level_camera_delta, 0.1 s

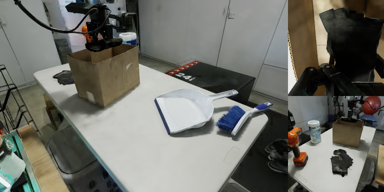R -199 205 753, -3 100 0, -80 -2 59, 67. Camera 438, -2 54 84, 100 3 0

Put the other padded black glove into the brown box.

R508550499500499496460
